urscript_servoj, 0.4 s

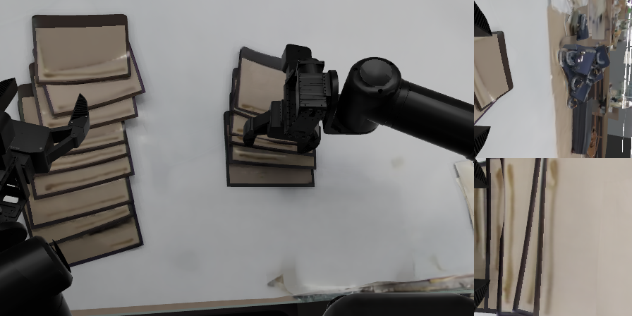R joints 94 -152 -81 -87 -174 24 -76, 425 -56 22, -10 1 -99, -13 -99 0, 94. L joints 0 9 29 -147 -2 70 -46, 472 338 196, 93 -24 -29, -24 -97 3, 94. Camera 151 198 863, 28 -20 -94, -6 -98 19
servoj([1.6452, -2.6469, -1.4116, -1.5215, -3.0396, 0.4162, -1.3348]) # right
rq_move(1) # right
servoj([-0.0050, 0.1647, 0.5007, -2.5619, -0.0391, 1.2276, -0.7949]) # left
rq_move(0) # left

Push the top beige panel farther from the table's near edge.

servoj([1.6575, -2.6657, -1.4361, -1.4482, -3.0422, 0.4403, -1.3488]) # right
rq_move(0) # right
